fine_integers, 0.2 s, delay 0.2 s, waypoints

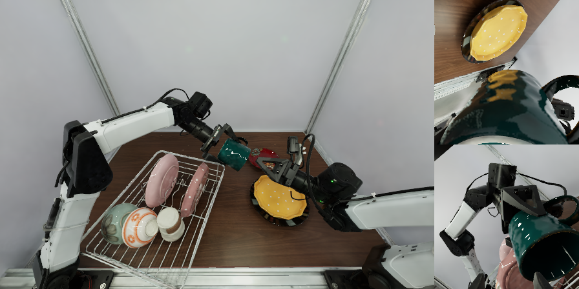R 247 -126 242, 45 87 21, 65 -16 -75, 43. L 314 -39 220, -27 -81 -52, 53 -58 62, 85. Camera -87 6 582, 77 0 -63, 0 -100 0
24710,-12588,24175,-14249,-1597,-9891,4260,31449,-3947,21959,21341,4691,-6341,8532

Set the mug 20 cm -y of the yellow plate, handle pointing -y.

23949,-12228,24500,-13873,-1298,-10176,4372,31040,-4957,23611,20140,4076,-7532,4448
